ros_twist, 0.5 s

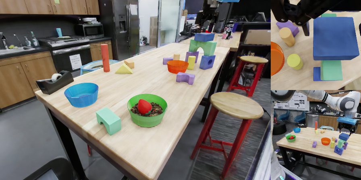R 495 -415 194, 1 -1 -100, -26 -96 1, 89. Camera 156 430 276, 65 -58 -48, -67 -74 -2

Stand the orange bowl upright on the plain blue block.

twist: {linear: {x: 0.023, y: 0.131, z: 0.000}, angular: {x: -0.10, y: 0.03, z: 0.06}}
gripper: {position: 0.089}
